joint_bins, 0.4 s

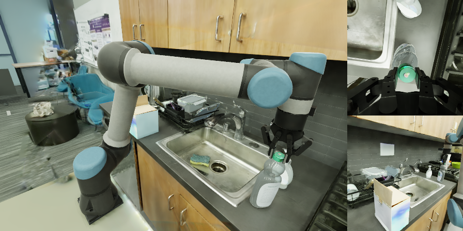R joints -242 -70 74 -93 -90 -65, 418 -496 359, 0 0 -100, 5 -100 0, 29. Camera -130 -598 695, 62 67 -41, 73 -68 0

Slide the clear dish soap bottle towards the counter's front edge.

128 128 128 128 128 128 0
